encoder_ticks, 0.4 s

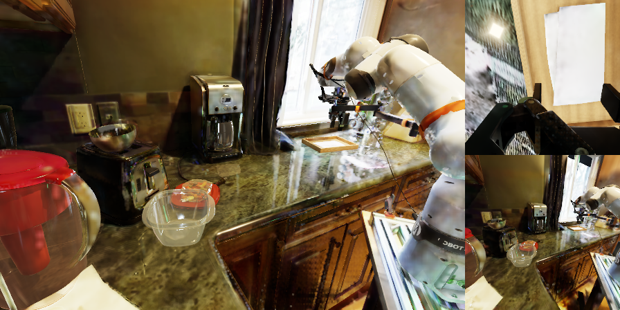R joints -44 53 -49 -67 39 105 59, 720 218 102, 0 -1 -100, 86 52 -1, 66. Camera -585 336 416, 87 32 -38, 35 -94 3
1552,2656,1492,1287,2486,3243,2716,66

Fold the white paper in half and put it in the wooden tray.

1552,2652,1494,1283,2486,3247,2716,66
